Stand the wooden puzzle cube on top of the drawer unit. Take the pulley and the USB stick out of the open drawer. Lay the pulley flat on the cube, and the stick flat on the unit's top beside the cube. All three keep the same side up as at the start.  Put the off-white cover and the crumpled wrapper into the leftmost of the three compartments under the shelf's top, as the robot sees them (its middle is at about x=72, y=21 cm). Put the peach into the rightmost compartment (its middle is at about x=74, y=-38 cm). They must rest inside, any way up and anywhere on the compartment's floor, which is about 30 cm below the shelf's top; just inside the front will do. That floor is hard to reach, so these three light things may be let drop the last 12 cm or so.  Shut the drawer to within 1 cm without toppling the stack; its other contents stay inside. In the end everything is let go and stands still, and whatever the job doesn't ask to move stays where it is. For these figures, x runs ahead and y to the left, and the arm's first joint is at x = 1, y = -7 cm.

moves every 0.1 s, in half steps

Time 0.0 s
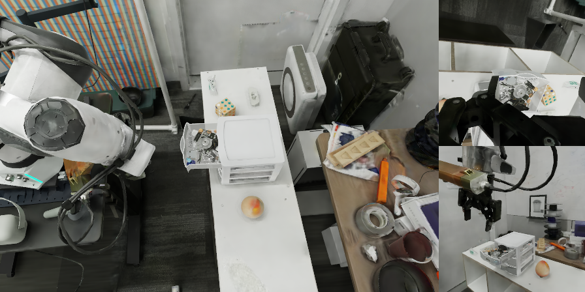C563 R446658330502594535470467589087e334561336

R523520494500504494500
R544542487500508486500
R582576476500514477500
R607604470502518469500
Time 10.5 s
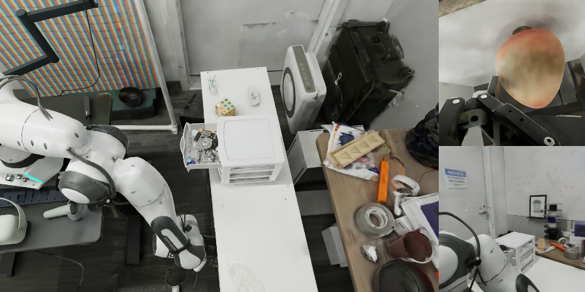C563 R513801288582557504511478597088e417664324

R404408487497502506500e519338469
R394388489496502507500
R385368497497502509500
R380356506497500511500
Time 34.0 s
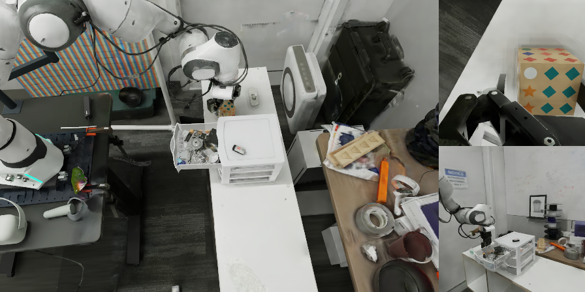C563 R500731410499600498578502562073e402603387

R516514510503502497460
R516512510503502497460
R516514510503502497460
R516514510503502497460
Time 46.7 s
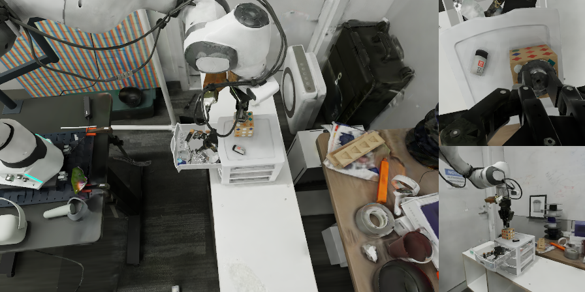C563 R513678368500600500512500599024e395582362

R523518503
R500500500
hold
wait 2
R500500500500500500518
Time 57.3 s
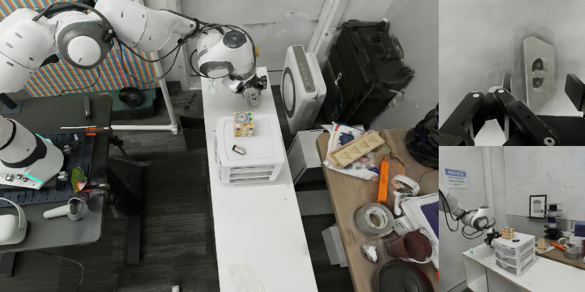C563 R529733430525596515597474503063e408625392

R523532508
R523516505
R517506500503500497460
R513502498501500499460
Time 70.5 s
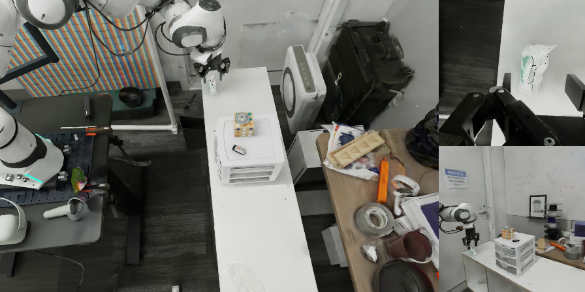C563 R488728444500600499597500523063e391607403

R501562496501526499500
R504564499503514497500
R508560500503508497500
R511542506504504496500
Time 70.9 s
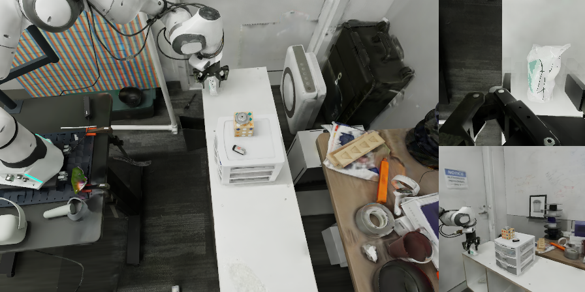C563 R487737442499600498599501513063e391611404

R513526510504504496500
R509514511504502499460
R507508510503502500460
R506506508503502500460
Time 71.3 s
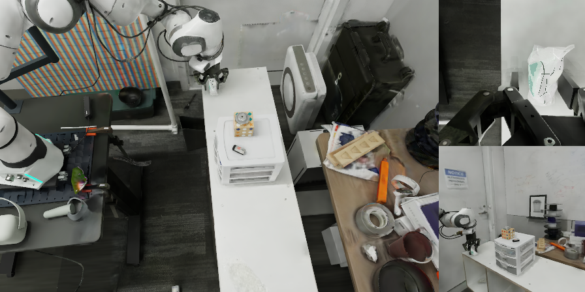C563 R487738442499600498599501513044e392612405

R506508508503502500460
R504508507503502500460
R504508507503502500468
R504508507503502500468
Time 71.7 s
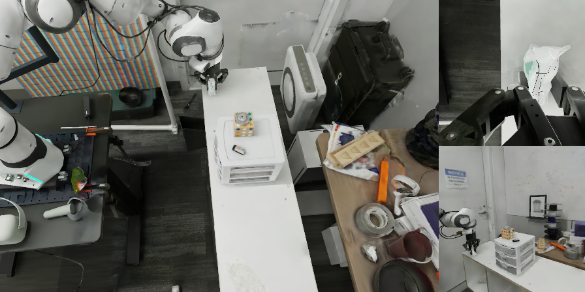C563 R487738442499600498599501513032e392612405

R504508507503502500468
R504508504
R503508500
R503508497
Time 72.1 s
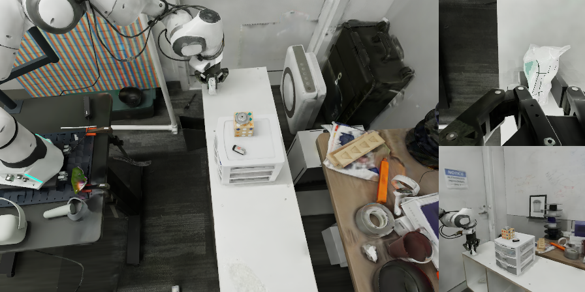C563 R487738443500600500599500511032e392613405

R501508496
R500508497
R499508496
R499508496
R499508496
R490482490500492500490
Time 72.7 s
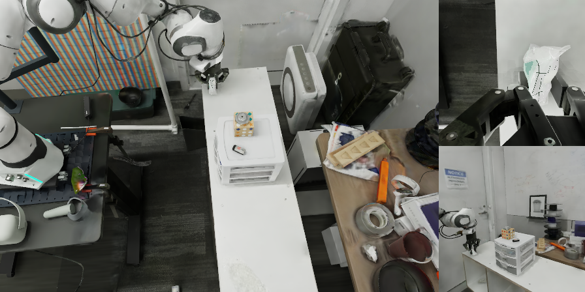C563 R488738443500600500599500511032e391613405

R484454485499486499490
R449438453497454497490
R413424420497426494490
R376418390497402494490
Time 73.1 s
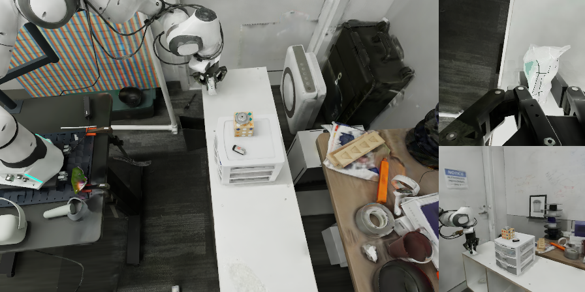C563 R485735439503600498595498533032e388607404

R348418369497388494490
R329424361496380496490
R316430362497376494490
R332486389498398493490
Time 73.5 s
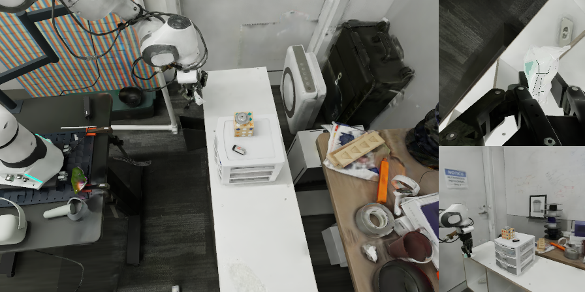C563 R470729420508600496564498577032e381590396

R353538416500420489490
R399594452500458483490
R442634477500486477490
R484650496500504472490
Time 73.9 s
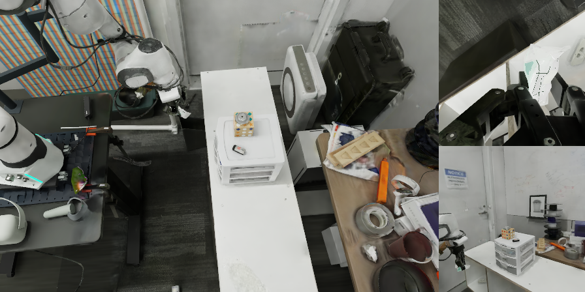C563 R456742411516599497548495588032e382589394

R514662508500512469490
R538660515501514465490
R557654525502514463490
R574646530505512460490
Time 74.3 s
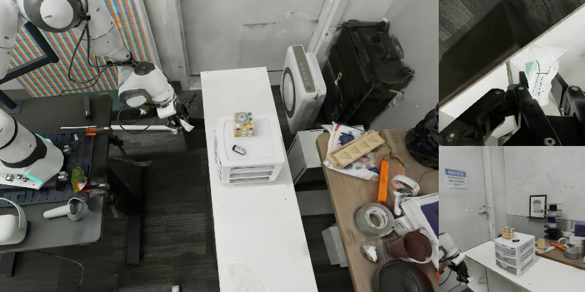C563 R460765409531595493553489584032e390611404

R584638534507510459490
R591616538508508460490
R592598540508504463490
R595572543508502466490
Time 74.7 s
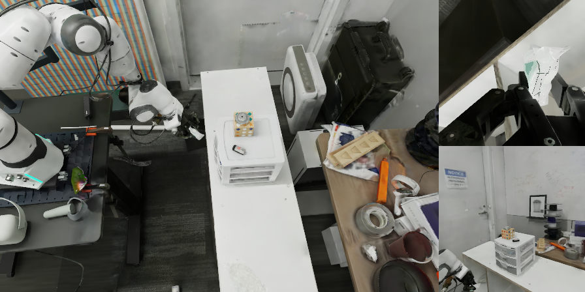C563 R471784410546589492555479581032e393636410

R598552543508498469490
R602536544508496469490
R604528543510496470490
R604522540510496470490
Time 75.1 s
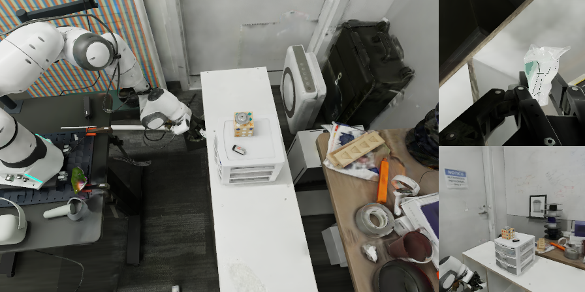C563 R484791412556583493552471580032e392653410

R604522540511494472490
R597520538510494473490
R590520537508494474490
R563512533507494482490
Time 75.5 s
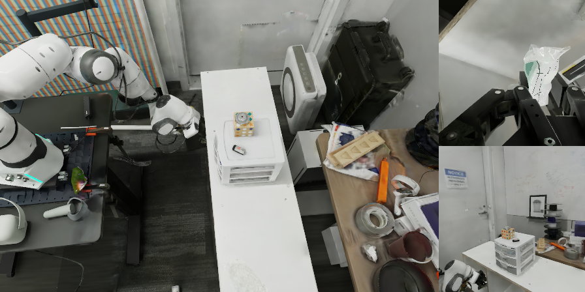C563 R497795413565576496548463580032e391667407

R537506533506494489490
R517500531506496494490
R512492525504498496490
R512486520503500497534
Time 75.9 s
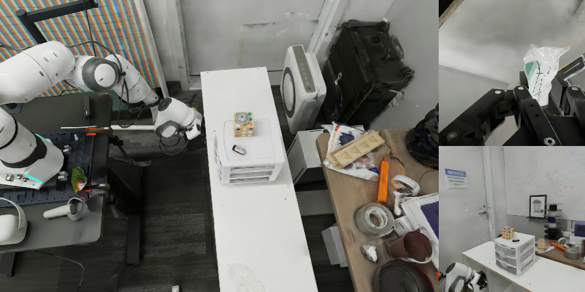C563 R500797416567574498545461580032e390673405

R510484515503500497534
R506488511501500499534
R500492506500500500525
R499496501500500500515
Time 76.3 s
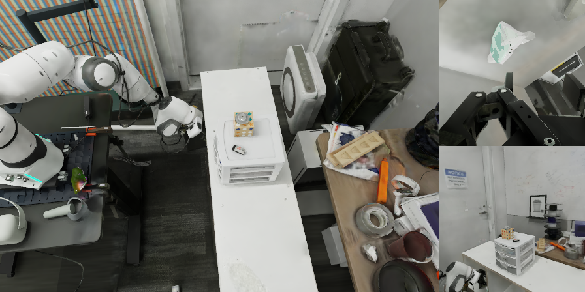C563 R501796418568573499544459580063e390673405

R497498497501502501506
R497498497
R497498497
R497498497
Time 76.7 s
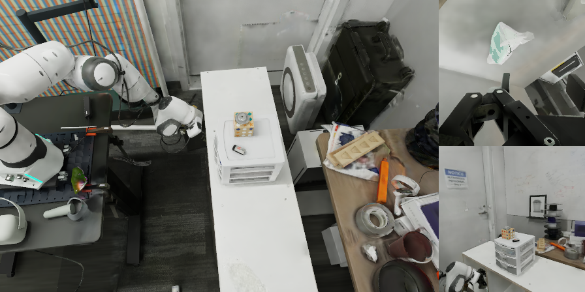C563 R501796418568573499545459580066e390673405

R497498497
R497498497
R497498497
R497498497
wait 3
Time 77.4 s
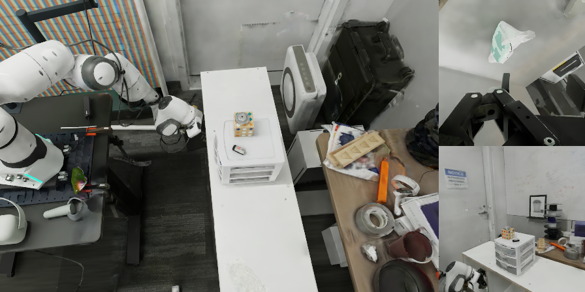C563 R501795417568573499545459579066e390672405

hold
hold
hold
hold
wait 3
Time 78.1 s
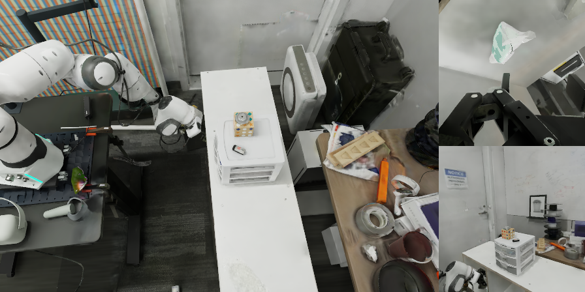C563 R501795417568574499546459579066e390672405

R477492497497498506500
R452484495496498510500
R419470491495500517500
R397458486493502521500
